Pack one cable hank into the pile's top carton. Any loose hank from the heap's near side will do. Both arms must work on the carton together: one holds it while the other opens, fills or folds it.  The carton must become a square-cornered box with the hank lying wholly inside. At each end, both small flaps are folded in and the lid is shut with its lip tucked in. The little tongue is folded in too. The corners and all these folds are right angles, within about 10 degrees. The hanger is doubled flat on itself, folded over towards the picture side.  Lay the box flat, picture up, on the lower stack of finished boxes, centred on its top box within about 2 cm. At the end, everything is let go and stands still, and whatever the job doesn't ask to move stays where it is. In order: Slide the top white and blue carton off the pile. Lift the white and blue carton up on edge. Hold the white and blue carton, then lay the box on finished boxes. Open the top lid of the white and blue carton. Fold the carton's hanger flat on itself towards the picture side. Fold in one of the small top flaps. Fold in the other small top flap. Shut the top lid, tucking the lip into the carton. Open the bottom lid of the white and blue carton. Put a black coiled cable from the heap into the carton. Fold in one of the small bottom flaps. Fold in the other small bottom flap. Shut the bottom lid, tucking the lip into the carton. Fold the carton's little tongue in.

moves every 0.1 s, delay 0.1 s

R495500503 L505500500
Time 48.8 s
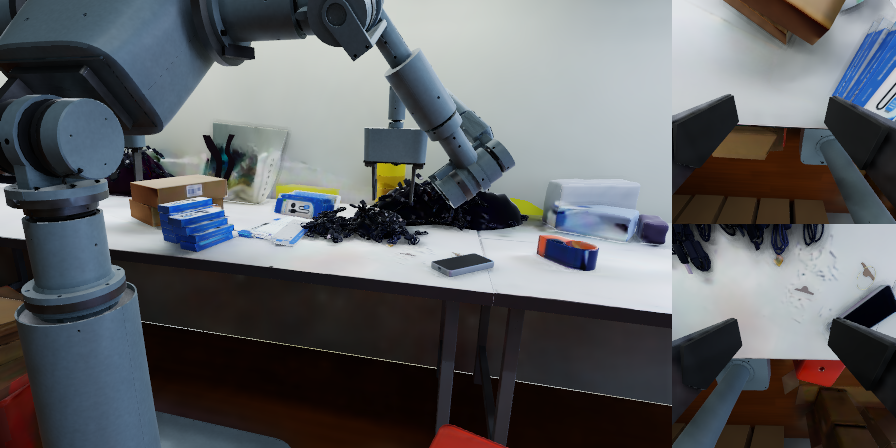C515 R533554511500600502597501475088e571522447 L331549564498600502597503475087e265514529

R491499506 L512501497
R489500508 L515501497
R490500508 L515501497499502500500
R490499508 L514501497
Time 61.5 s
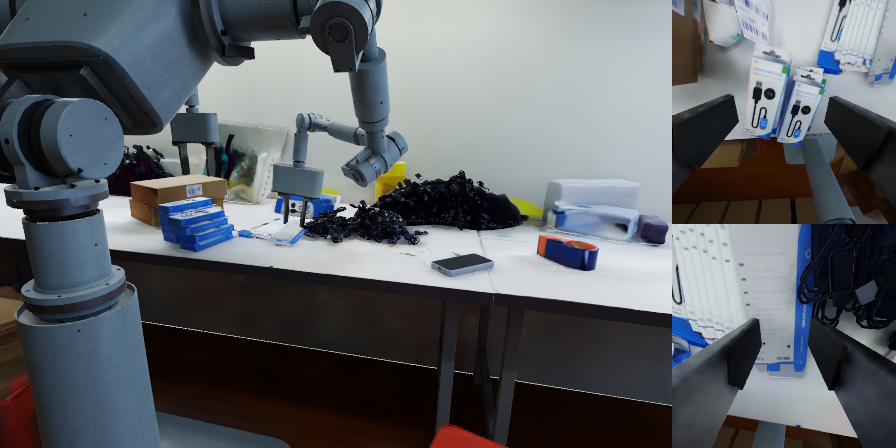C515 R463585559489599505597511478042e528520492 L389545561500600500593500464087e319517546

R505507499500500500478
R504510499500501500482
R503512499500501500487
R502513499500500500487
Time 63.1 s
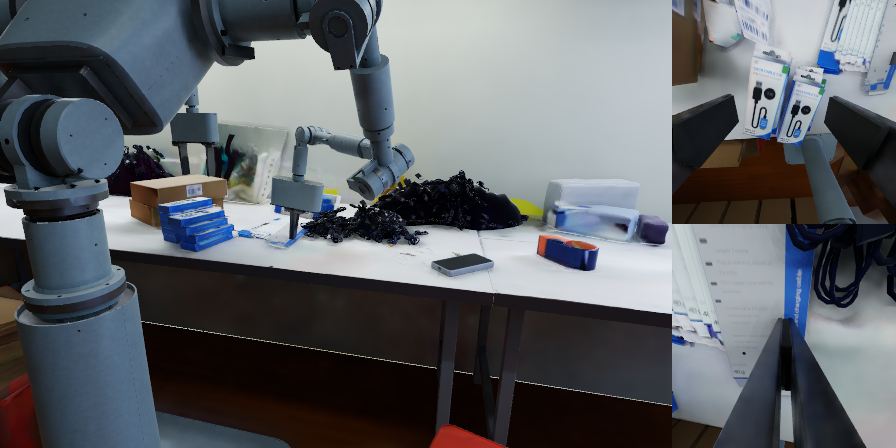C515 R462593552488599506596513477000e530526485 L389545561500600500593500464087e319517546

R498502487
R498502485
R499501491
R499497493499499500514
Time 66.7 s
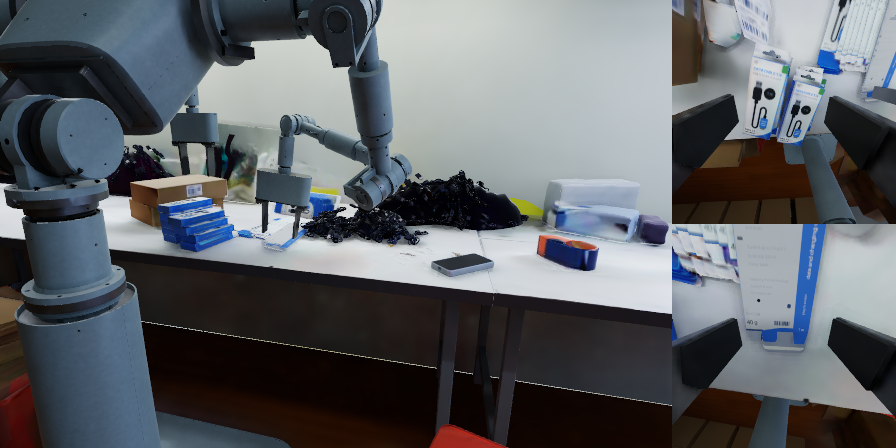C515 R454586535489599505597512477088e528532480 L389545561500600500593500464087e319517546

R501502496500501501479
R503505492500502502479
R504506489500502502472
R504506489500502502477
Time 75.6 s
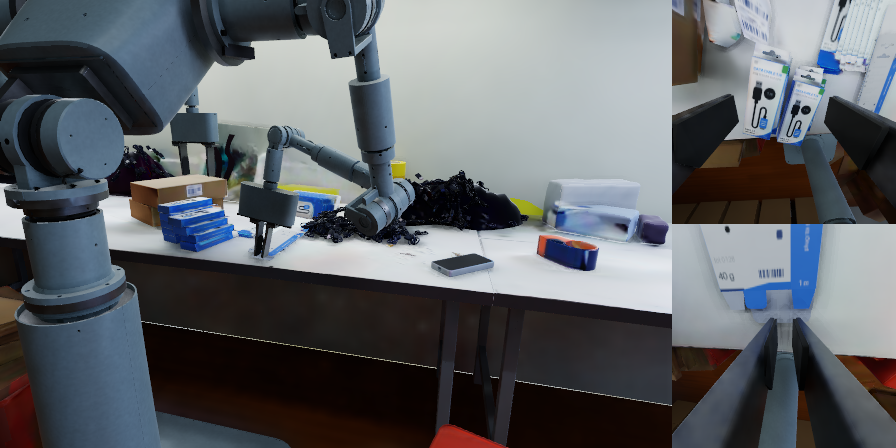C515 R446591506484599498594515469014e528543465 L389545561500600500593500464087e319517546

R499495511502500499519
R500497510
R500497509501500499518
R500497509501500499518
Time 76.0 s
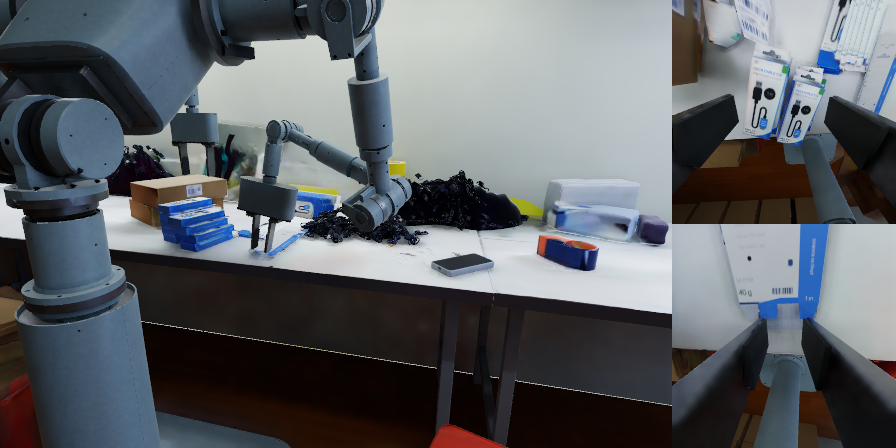C515 R445588510485599500594515469046e526541468 L389545561500600500593500464087e319517546

R500497508501501499500
R501498506
R500498506501500499518
R500498506501500499518
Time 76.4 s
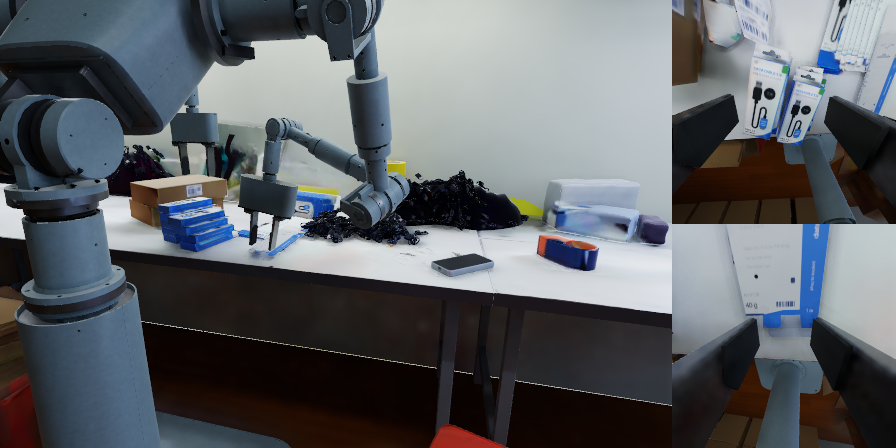C515 R446587513486599502594514469065e525540470 L389545561500600500593500464087e319517546

R500498505
R500498505
R500499505501500499500
R500499504
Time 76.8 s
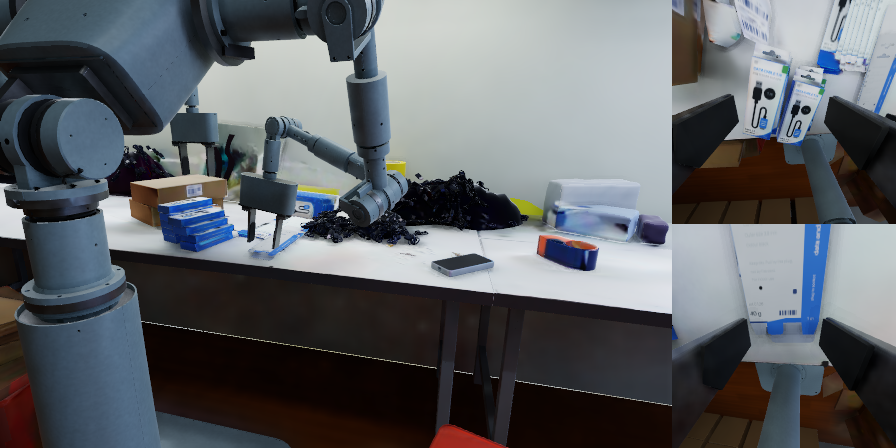C515 R446587515487599502594513469070e525540471 L389545561500600500593500464087e319517546

R500499503
R500499503501500500518
R500499503501500500518
R500499502500500500505
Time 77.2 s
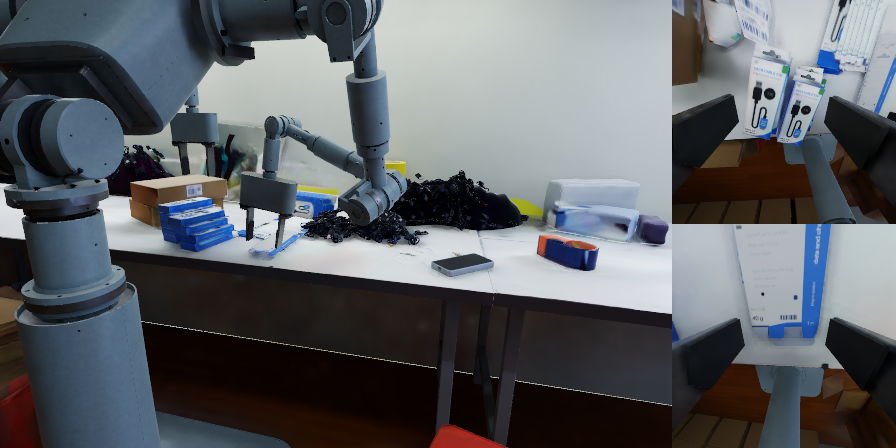C515 R446586516488599503594513468088e525539472 L389545561500600500593500464087e319517546

R501500502
R500499502
R500499502501500499500
R500499503
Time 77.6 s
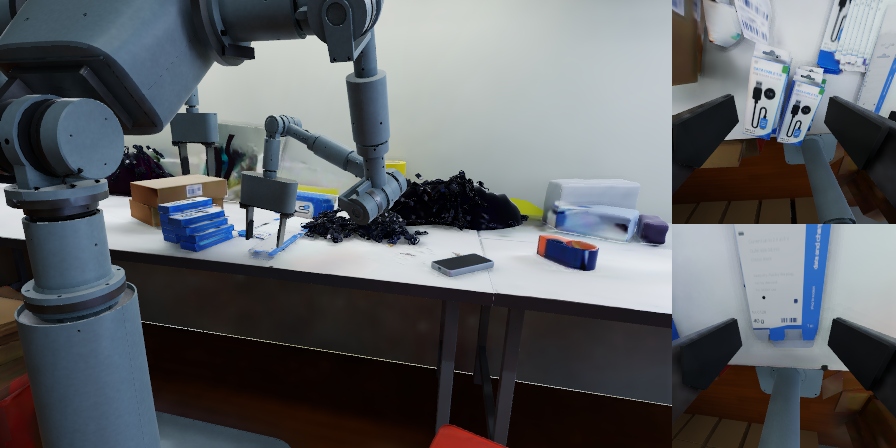C515 R446586517488599504594513469088e524539473 L389545561500600500593500464087e319517546

R500499503
R500500502
R500500502
R500499502
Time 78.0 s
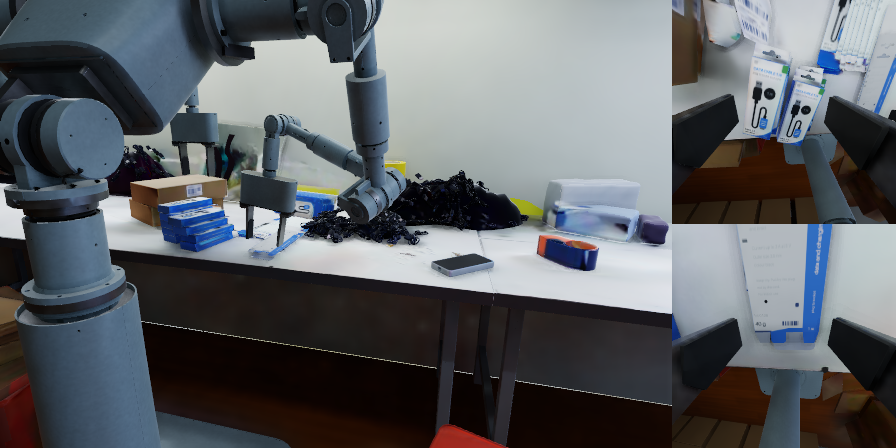C515 R446586518488599504594512469088e524538473 L389545561500600500593500464087e319517546

R500499502
R500499502
hold
hold
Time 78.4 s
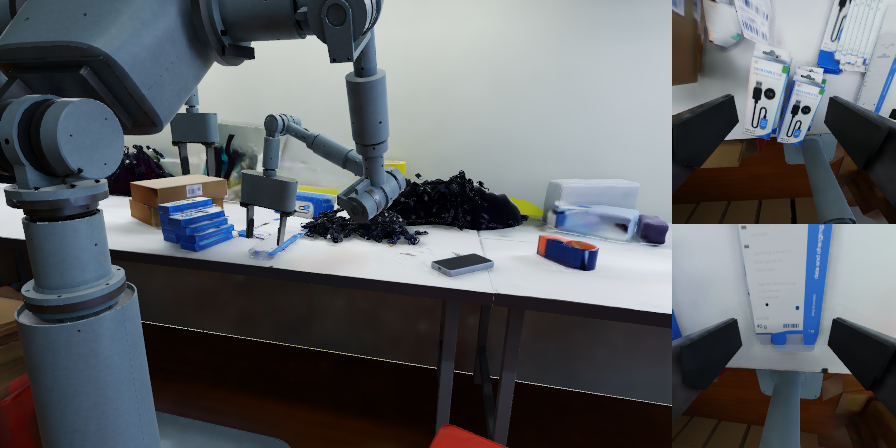C515 R446585519488599504594512469088e524538474 L389545561500600500593500464087e319517546

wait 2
R498505499499500496500
R497509499498499492500
R496509499498499493500
R497506499499500495500
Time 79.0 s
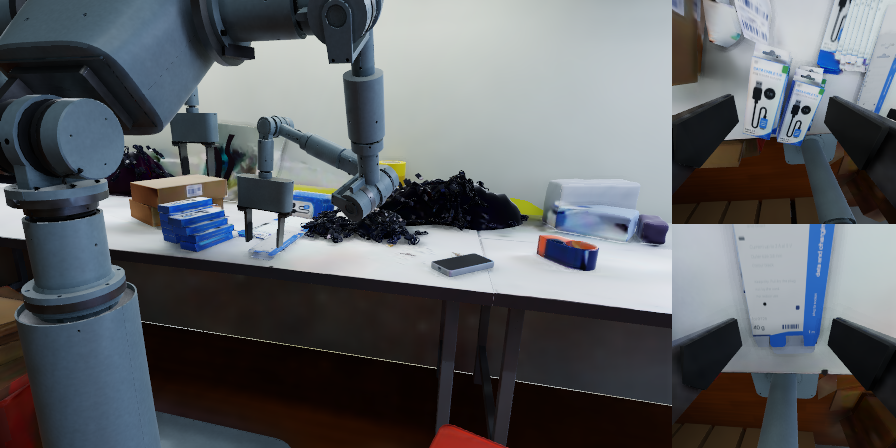C515 R446588519495600502595505469088e520537476 L389545561500600500593500464087e319517546

R498506499499500497500
R498507499499499497500
R498507499
R499504500
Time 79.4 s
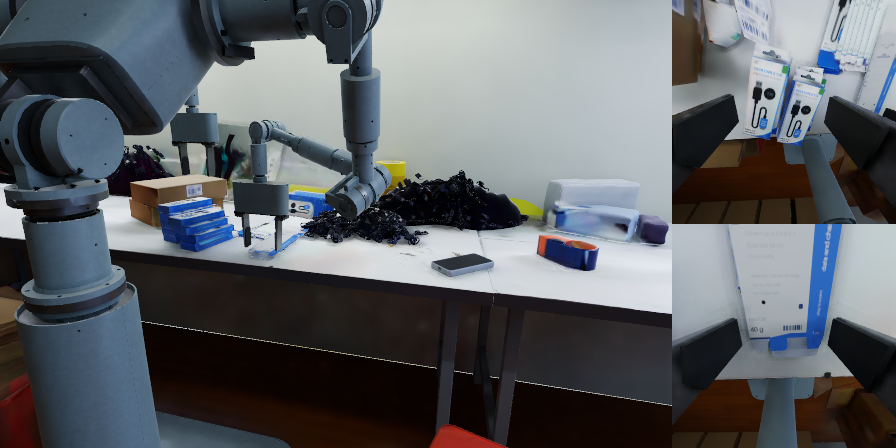C515 R445591518501600500595499470088e517537478 L389545561500600500593500464087e319517546

R500504500
R499505500e502497503
R500505500e502497503
R500503501
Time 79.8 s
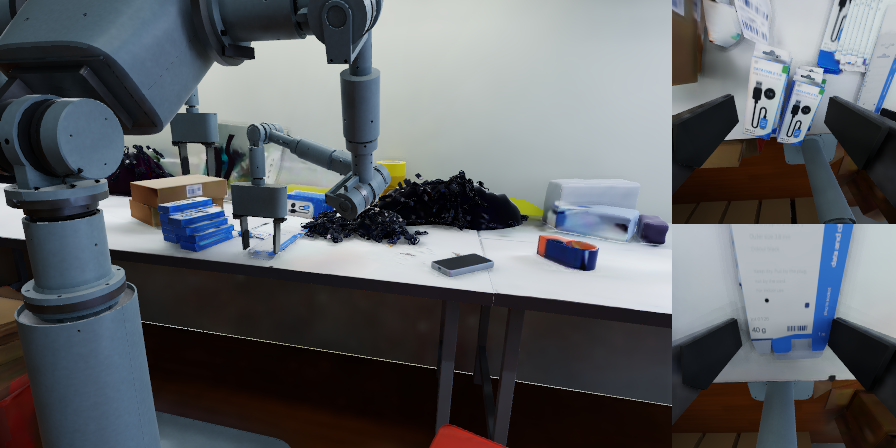C515 R444592518500600500596500470088e517537478 L389545561500600500593500464087e319517546

R502502500
R503501499
R503501499
R503500499
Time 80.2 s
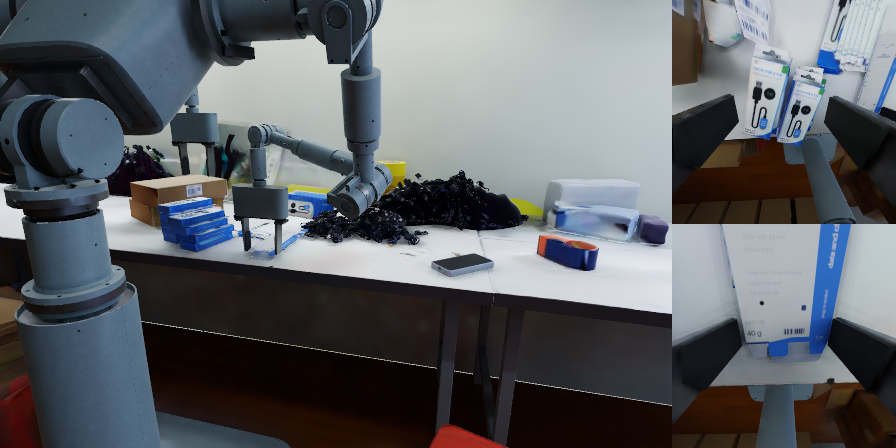C515 R445593518501600500595499470088e517536478 L389545561500600500593500464087e319517546

R503500499
R503500499
R503501499
R502501499
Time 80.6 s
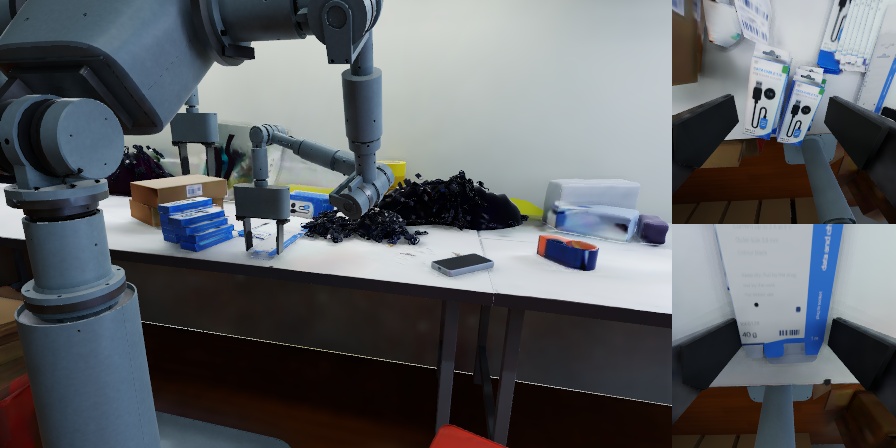C515 R446593518501600501595499470088e519536478 L389545561500600500593500464087e319517546

R502500499
hold
R501501500501500501500
R500502500501500502500
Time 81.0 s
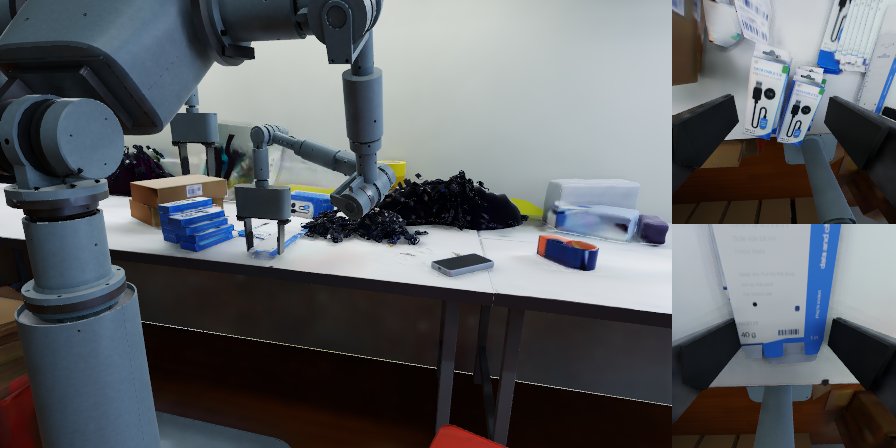C515 R447593518500600501595500470088e520537477 L389545561500600500593500464087e319517546

R500503500501500503500
R500503500501500503500
R501503500500500503500
R500502500501500503500
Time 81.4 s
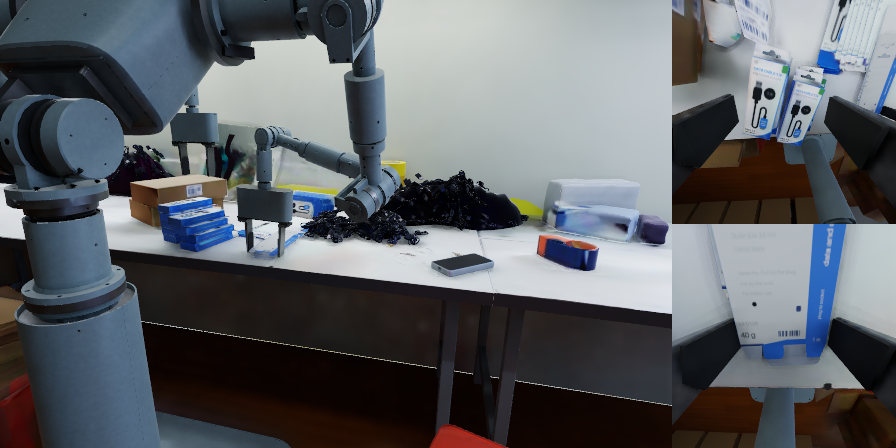C515 R447594518496600503595505470088e522538475 L389545561500600500593500464087e319517546

R500501500501500502495
R500501499500500501495
R501501499500500500491
R500500500500500500491
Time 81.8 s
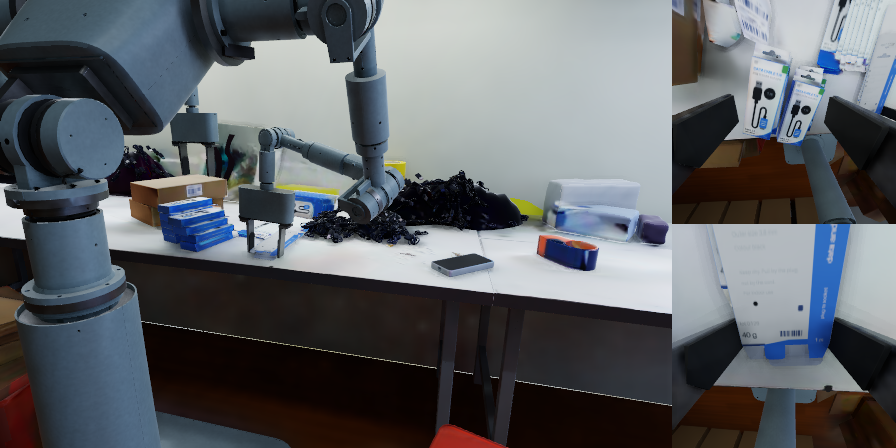C515 R447594518494600503595507471083e524538474 L389545561500600500593500464087e319517546

R500500500500500500491
R500500500500501500495
R500500500500500500495
R500500500500500500495
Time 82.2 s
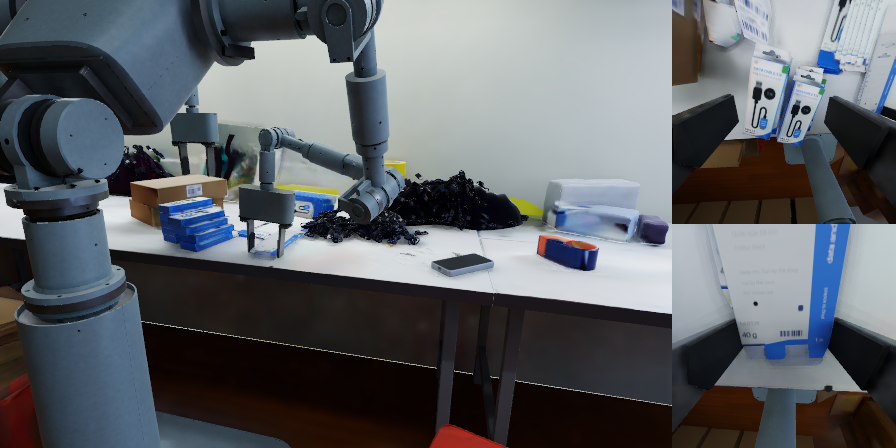C515 R447594518494600503595507470083e524538474 L389545561500600500593500464087e319517546

R500500500500500500505
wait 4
R500497500500500500490
R501494500
R501493500
R500494499
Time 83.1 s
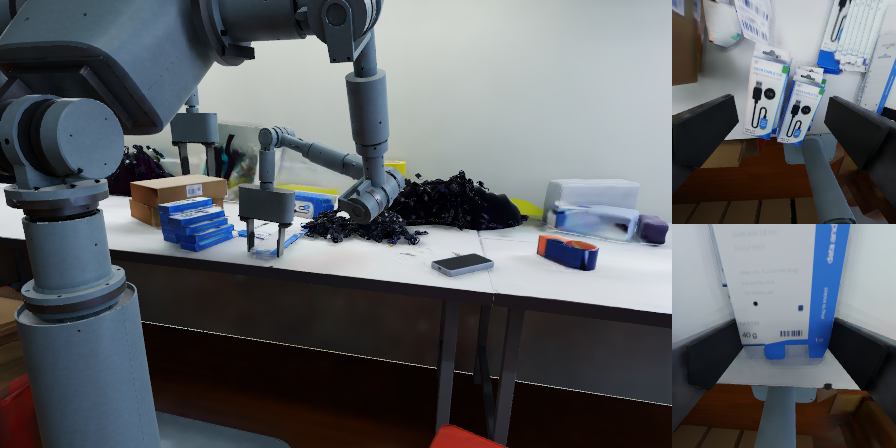C515 R447594518494600503595507471082e524538474 L389545561500600500593500464087e319517546

R500496500
hold
hold
hold
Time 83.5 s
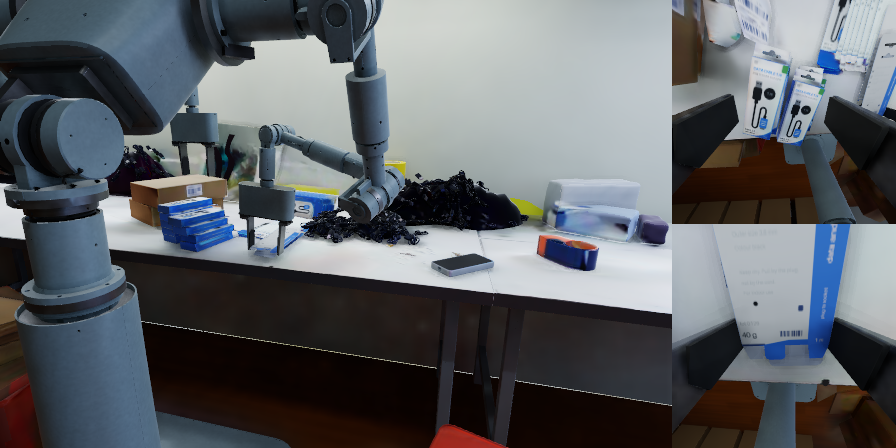C515 R447592518494600503595507471082e524538475 L389545561500600500593500464087e319517546

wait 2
R500494500500500500505 L504500501499500496500
R500488500 L509500502497500492500
R500486501 L509499502497499491500
R500489501 L507499502498499493500
R499489500 L506500501498500494495
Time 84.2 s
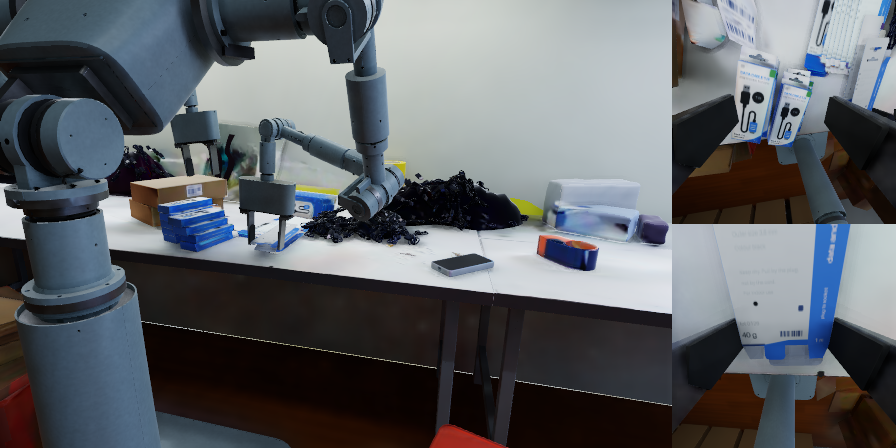C515 R447588518494600503595507471083e523537476 L393545562511599497593488465087e316519545

R498487500 L506500501498500494495
R498486501 L506500502498499493494
R498486501500500499500 L507500502498499493495
R498487501 L506500501498500494500
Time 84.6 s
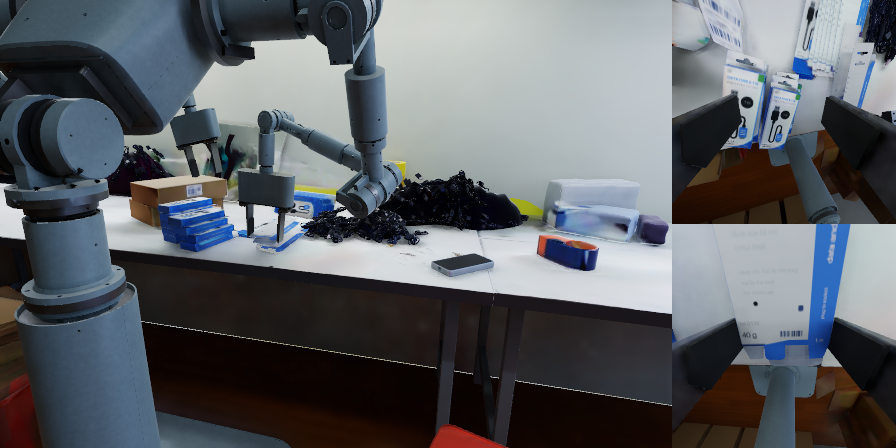C515 R447583518494600503595506470083e523535478 L396545562520598494591479466080e314521543

R497486501 L506500501498500494494
R497486500500500499500 L505500501498499495495
R497486500 L505500501498499495500
R497486501 L506500501498500494500
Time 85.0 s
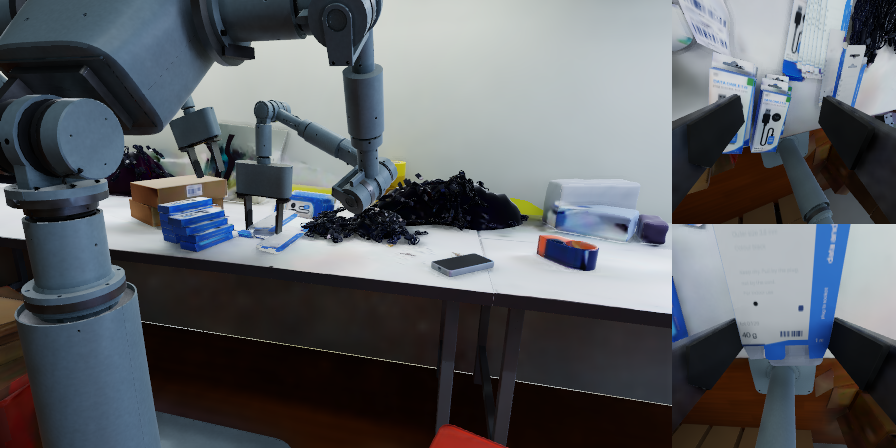C515 R446577518496600503595505470083e520533481 L399545563529595491589470467075e313523541

R497486501500499499500 L505500501498500495500
R497486501 L505500501498500495500
R498491501e494500502 L503500501499500497500
R498492500 L503500501499500497495
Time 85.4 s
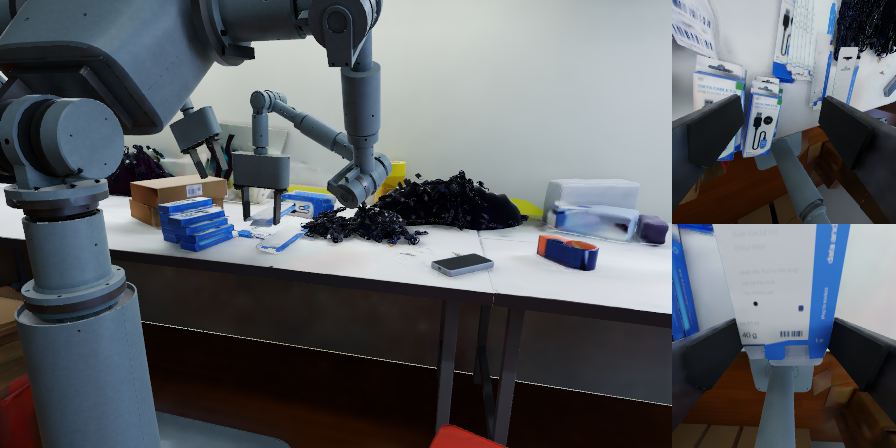C515 R445571518497600503596504471083e517531485 L401545563536593488587462468075e311525539

R497488500 L505500501499500495495
R497486501501500499500 L505500501498499495500
R497486501 L506500501498499495500
R497486500 L506500501498500494500
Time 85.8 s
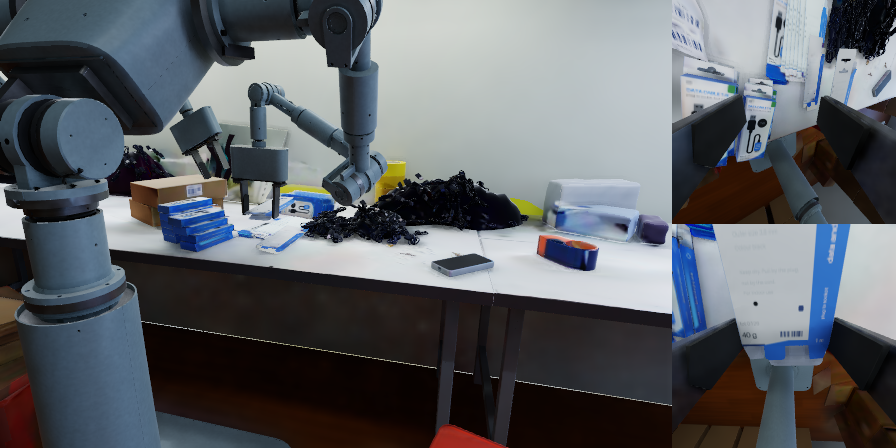C515 R444566518498600503596503471082e515530486 L403544564542590487584456469071e310527538

R497486500500500499500 L505500501498500494500
R498492501 L502500501
R498491501 L503500501499500497495
R498488500500499499505 L506500501499500496495
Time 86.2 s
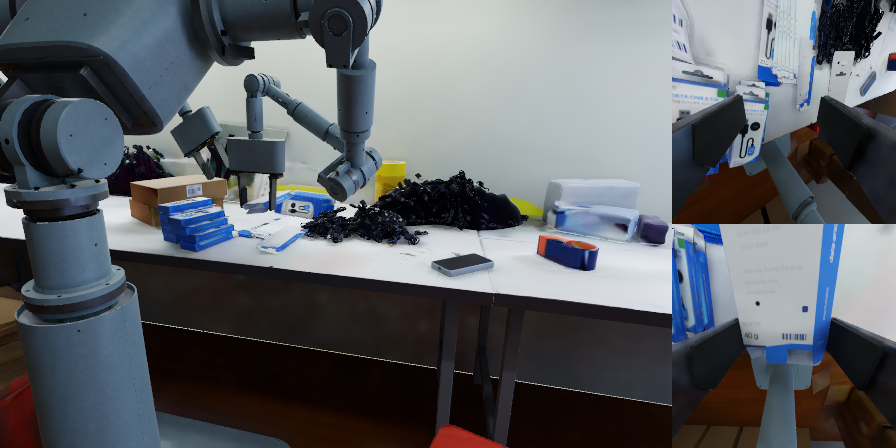C515 R443561518499600503596502471078e512528489 L405544564548586485581450470070e309529536

R497486501 L506500501498499495500
R497486501500500500506 L505500501498499494500
R498486500 L505500501498500495500
R497486500500500499500 L506500501498500495500
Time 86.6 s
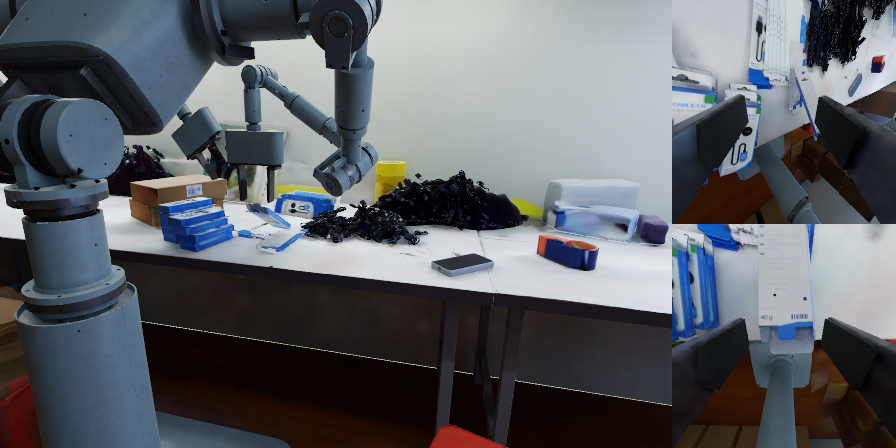C515 R442555518500600503596501472072e510525492 L408544565555582483577442472067e308531534

R498492501e498491508 L503500501499500497500
R498492501e499491507 L502501500499500497495
R499488501 L505500501499500495495
R497486501500499499500 L505500501498499495500
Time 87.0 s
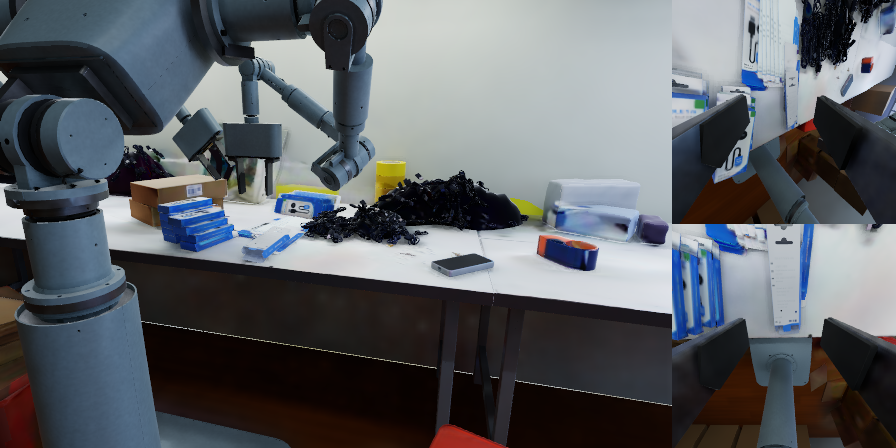C515 R442551518500600503596500472072e508522494 L409544565560578482573438473064e308532532

R497486500 L506500501498499495500
R497486500 L506500501499500495500
R497486501501500499500 L505500501498500494500
R498491501 L503500501499500496500
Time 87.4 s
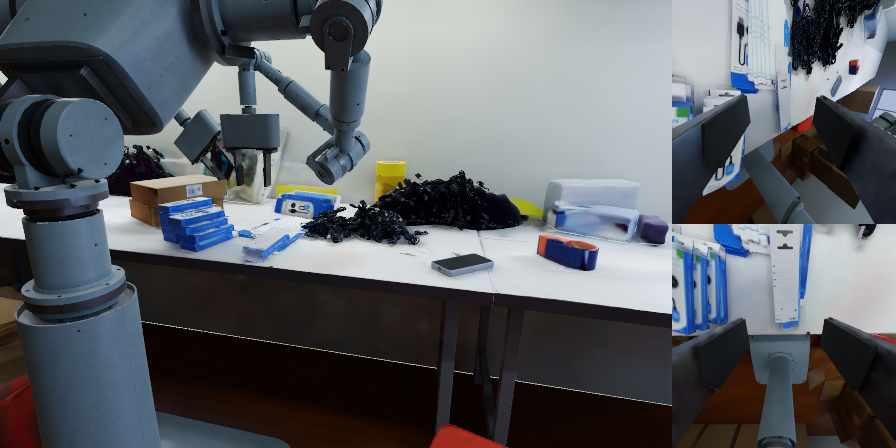C515 R441545518502600503596499473072e505519497 L412544566566573480568431475063e307534529

R499497500 L506500501498500494495
L512499502496499489495
L510500502496499490500
L511500502496499490492
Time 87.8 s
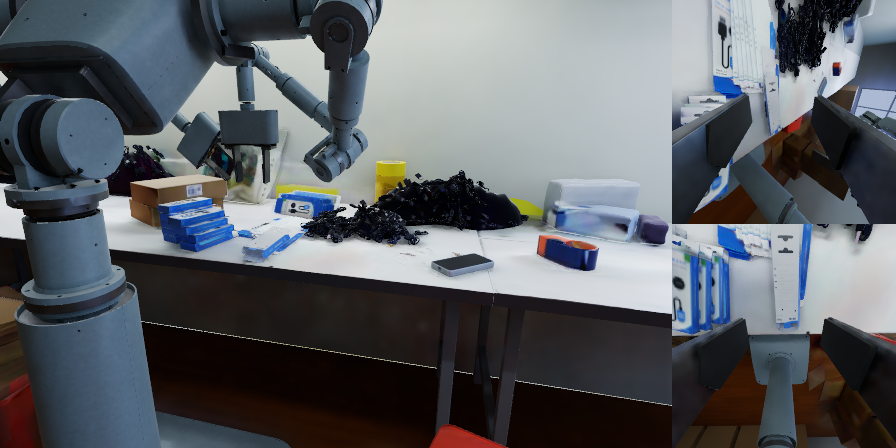C515 R440544519502600504596499473072e504518498 L416544566575562477558422479059e308538525

L513499503496499488495
L510500502497500490500
L511500502497500490494
L512499503496499488495
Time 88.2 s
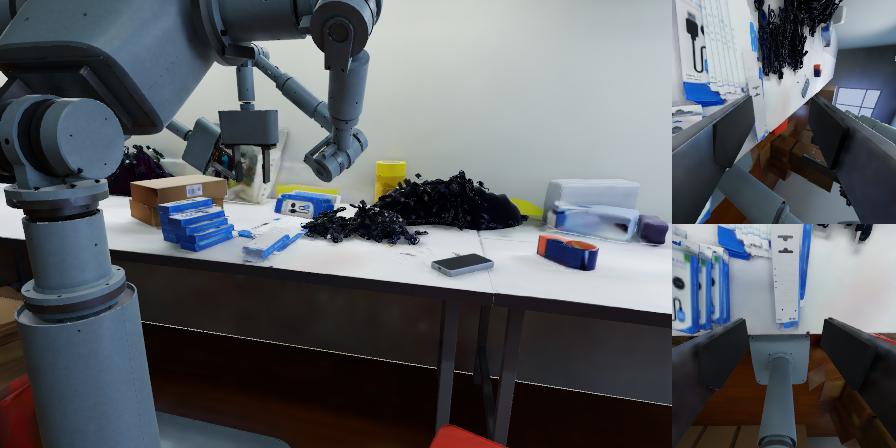C515 R440544519502600504596499472072e504518498 L421543568584548475545412483050e310541521

L510499501496499490500
L510499501497499491494
L510499502497499491495
L509500502497500491500
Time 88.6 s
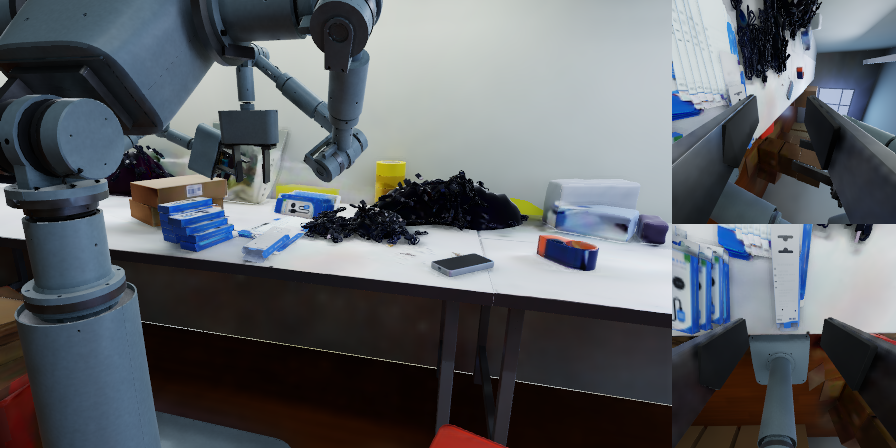C515 R440544519502600504596499472072e504518498 L425542568590535474533406488045e313544517

R500500500500500500514 L508500502497500493500
L507499501498499494495
R500500500500500500491 L506499501498500494495
R500500500500500500491 L506500501498500494500
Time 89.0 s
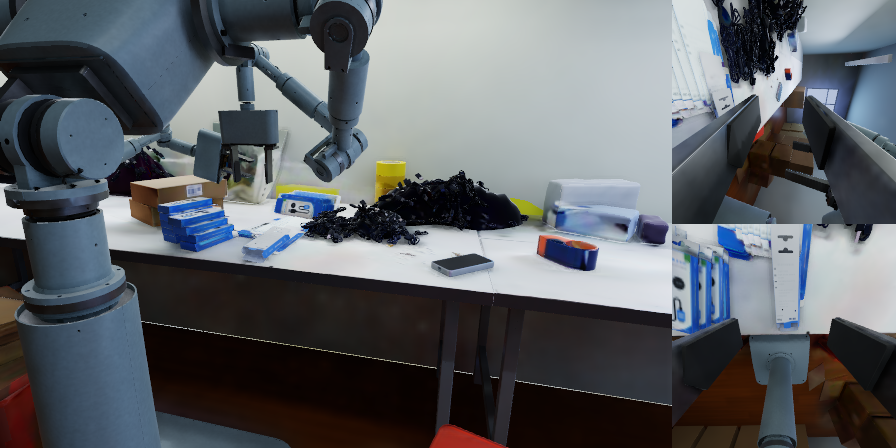C515 R440544519502600504596499472082e504518498 L428542569593524473523403492041e316545514

R500500500500500500494 L506499502498499494500
R500500500500500500495 L505499501498500495500
L504500501499500496500
L503500501
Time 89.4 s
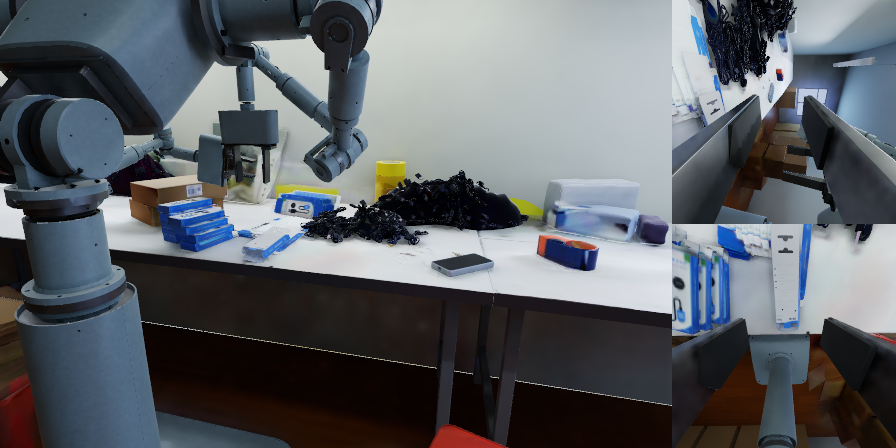C515 R440544519502600504596499472072e504518498 L431542570595515473514401494040e319546513

L503500500499500497495
L503500501499500497495
L503499501499500497500
L503499500499500497500
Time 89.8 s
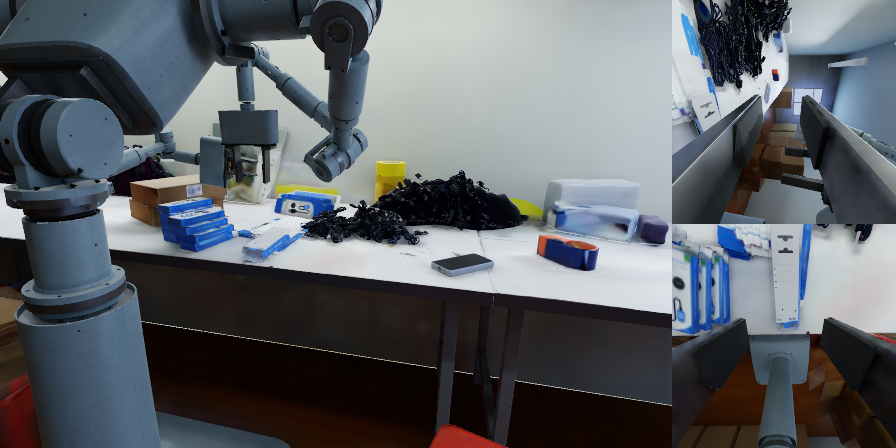C515 R440544519502600504596499472072e504518498 L432542570596511473511401496036e320547512

L503500500
L502500501499500498500
L502500501499500497500
L503500501
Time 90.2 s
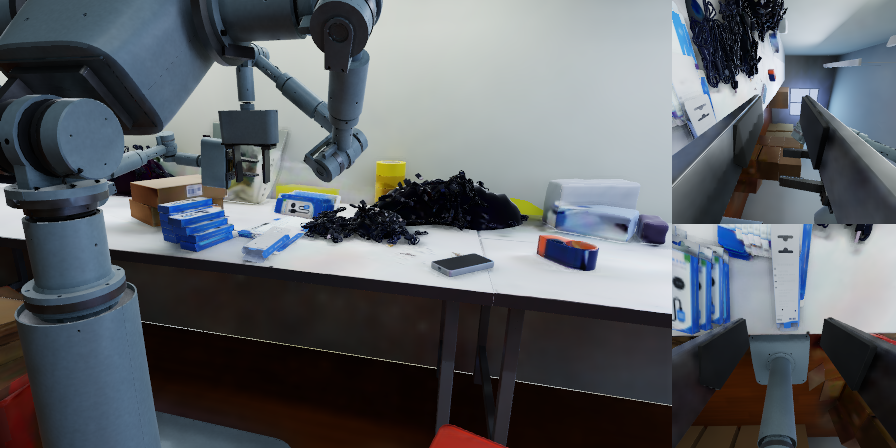C515 R440544519502600504596499472072e504518498 L433542570596508473507400497036e321547512

L503499500499499498500
L502499500499499497500
L502500500
L502500501500500498500
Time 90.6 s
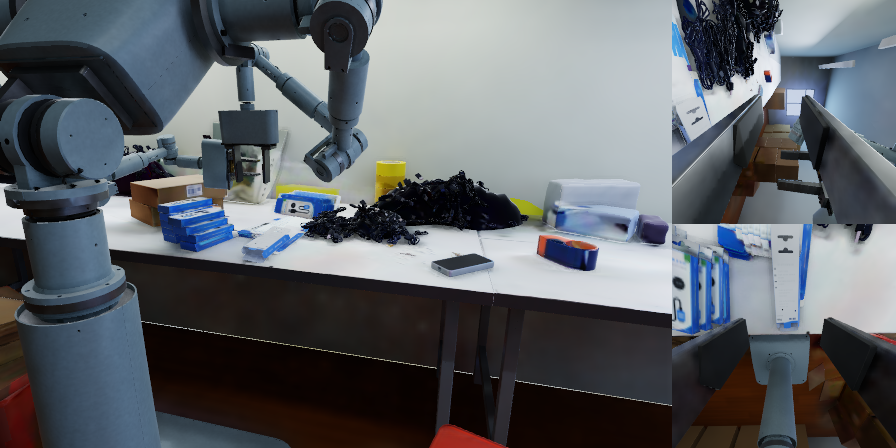C515 R440544519502600504596499472072e504518498 L434542570596504473504400498036e323547511

L502500501499500497500
L502500501
hold
hold
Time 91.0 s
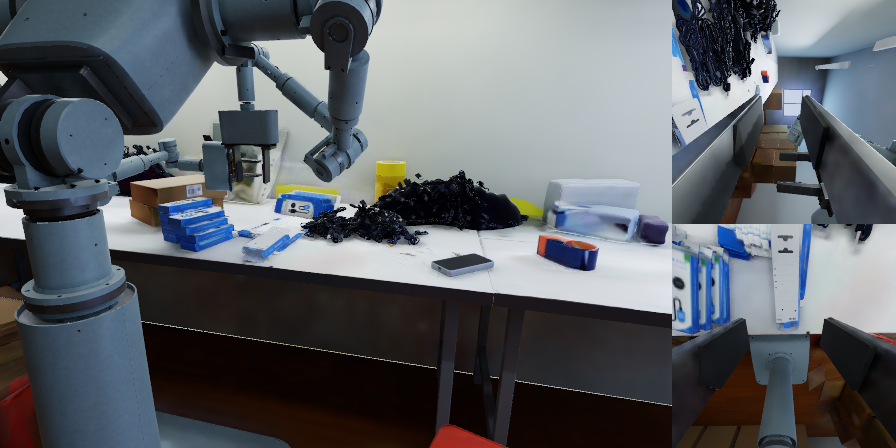C515 R440544519502600504596499472072e504518498 L435542570596501474501400500036e324547511

hold
hold
R500506500 L497499497500500499511
R501512499500500501500 L493499495500500499511
R501514498 L491500494
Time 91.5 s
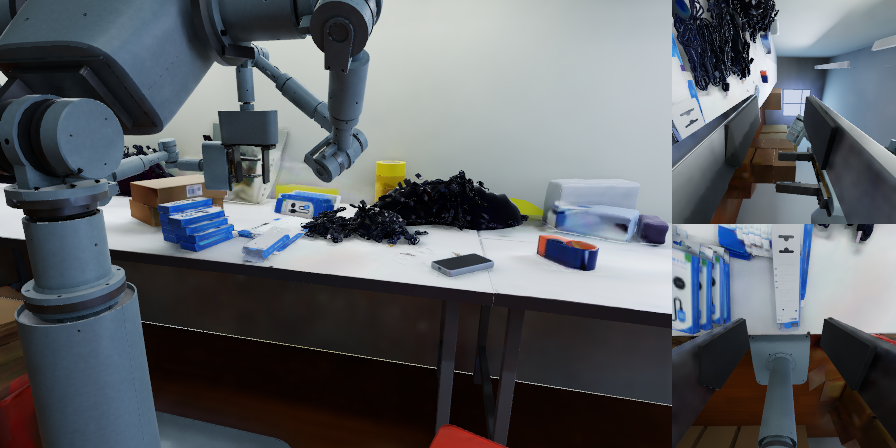C515 R440545519502600504596499472072e505519497 L434542570596500474500400500045e323547510

R502515498499500501500 L490500495
R501515499 L490499495
R501514499500500501500 L491499495
R501509498 L494500496
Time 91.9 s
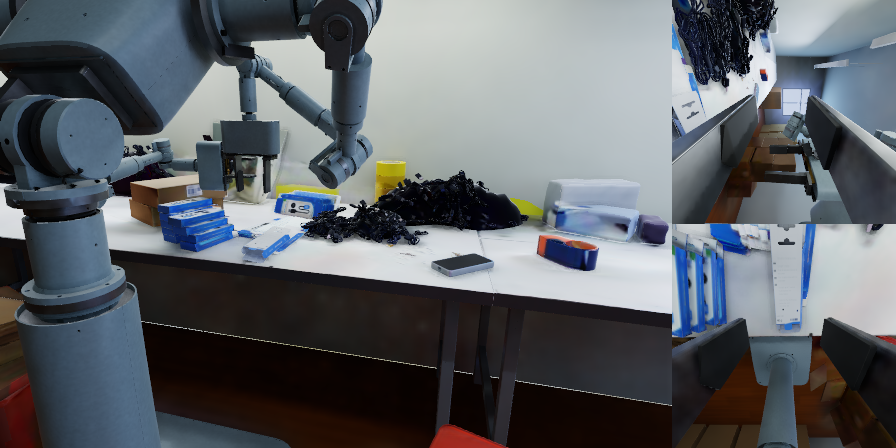C515 R440551518500600503596501472072e507522495 L430541568596500474500400499047e321549508

R502510498500500501508 L494500496500500501514
R501513499500499501508 L492500495500500501514
R501514499 L491500495
R502514498499500501500 L490499495
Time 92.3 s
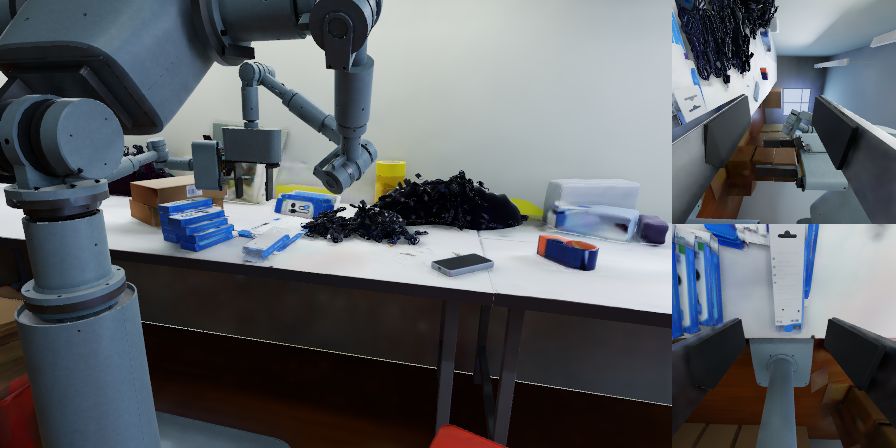C515 R441556518499600504596502473080e510525492 L427541566596501473501400499061e318550506

R502514498 L490499495
R502515498500500501500 L491500494
R501509499 L494500496
R501509499 L494500497500500500513
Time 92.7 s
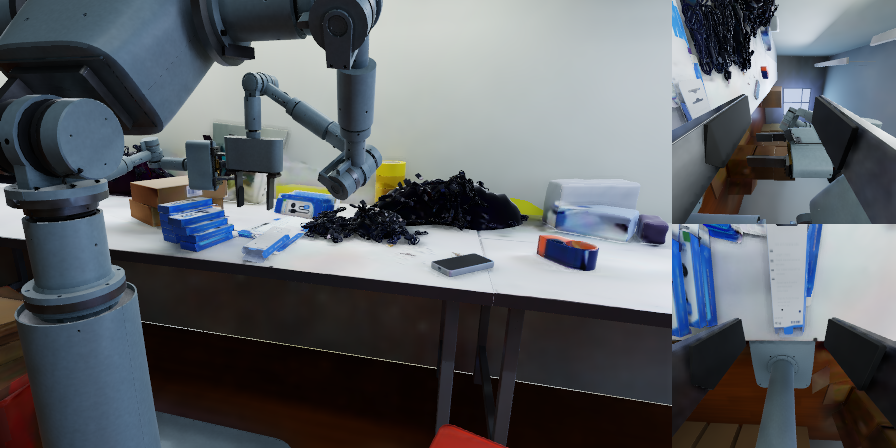C515 R441561517497600503596503473080e513527489 L423541564596501474501400499061e316551503

R501513499500500501500 L492499495500500500513
R502514498 L491499494
R502514498499500501500 L491500495
R501513498 L491500496
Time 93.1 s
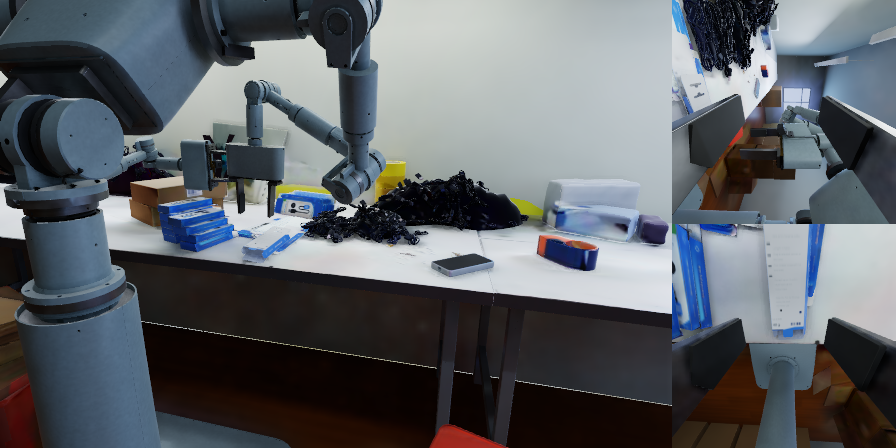C515 R441567516496600503596505473080e515530486 L420540562596501474501400499074e313551501

R501512498500500501500 L492499496
R501510499e502509490 L493500496
R501509499500499501508e501508491 L494500496500500500514
R500509499500500501508 L495500496500500500514
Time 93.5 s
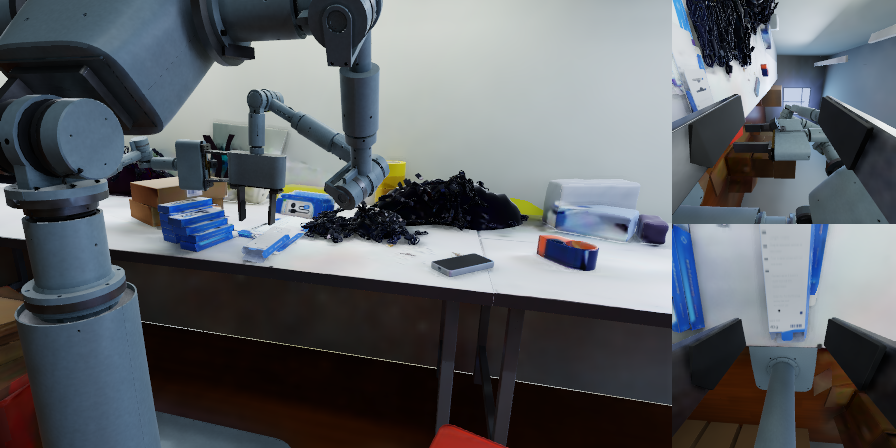C515 R442572516494600503596506474085e516533483 L416540560596501474501400499084e311552499

R501508499 L495500497
R501507499499500501500 L495500497
R501506499 L496500498
R501506499 L497500498
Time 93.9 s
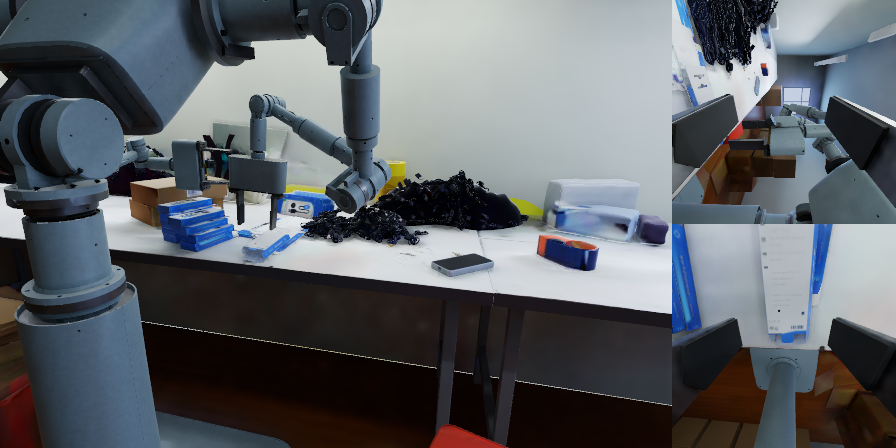C515 R442575516493600503596507473088e517534481 L415540559596501474501400499088e310552498

R500505499 L497499498
R500505499 L497500498
R501504500 L497500499
R501504500 L497500499
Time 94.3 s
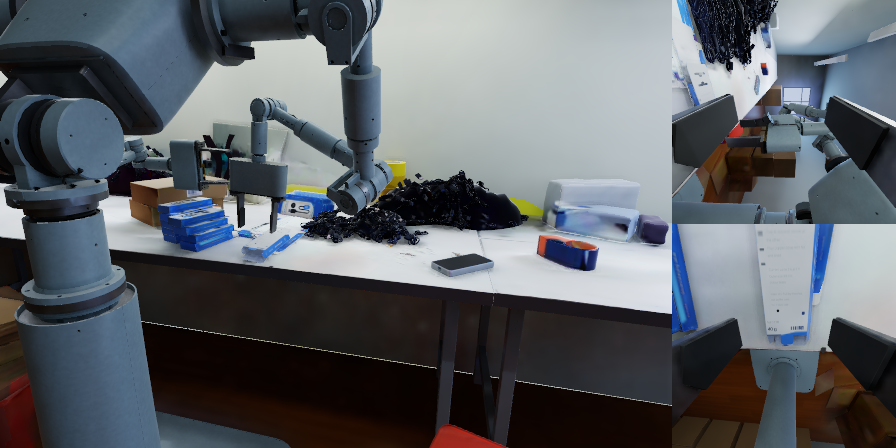C515 R442576515493600502596507473088e518535480 L413540558596501474501400499088e309553497

R500504500500499501500 L498500499
R500503499 L498500499
R501503499 L498500499
R501503500 L498500499
